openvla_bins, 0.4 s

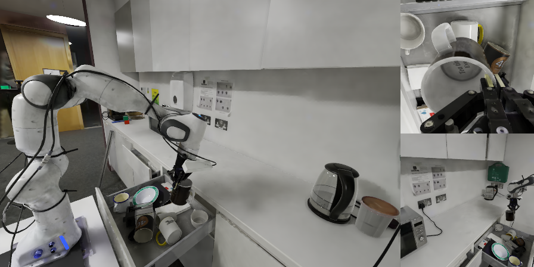R -113 240 745, -32 91 27, -75 -7 -66, 7. Camera 571, 4 -95 -31

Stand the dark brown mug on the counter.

158 114 145 134 118 106 0
